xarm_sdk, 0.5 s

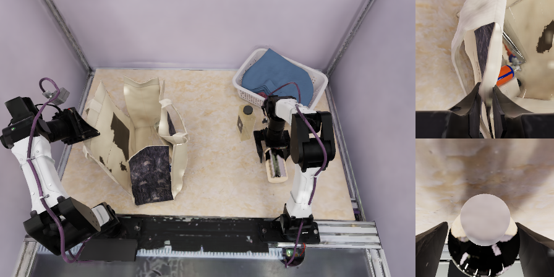R 275 -276 24, -23 -3 -97, 7 -100 1, 87. L 253 340 252, 67 -37 -64, -3 -88 48, 12. Camera -159 -41 965, 48 2 -88, 2 -100 -1
right.set_servo_cartesian([274.9, -275.6, 24.5, 179.2, 13.5, 3.6])
right.set_gripper_position(848)
left.set_servo_cartesian([253.3, 339.6, 251.7, 143.2, -36.4, 22.2])
left.set_gripper_position(117)

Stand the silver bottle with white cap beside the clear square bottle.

right.set_servo_cartesian([250.8, -279.0, 36.7, 180.0, 20.3, 3.2])
right.set_gripper_position(846)
left.set_servo_cartesian([253.4, 339.9, 251.6, 143.2, -36.4, 22.2])
left.set_gripper_position(0)
